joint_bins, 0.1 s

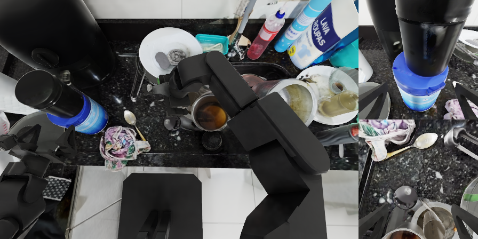R joints -63 26 65 -63 -60 73 59, 477 -94 120, -12 44 -89, 97 25 0, 92. L joints -3 -32 -26 132 11 39 -47, 371 222 182, 94 -1 -34, -1 -100 1, 99. Camera 283 -146 624, 26 2 -97, 1 -100 -1

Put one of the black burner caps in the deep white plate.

130 127 125 127 137 140 122 234 128 128 128 128 128 128 128 253
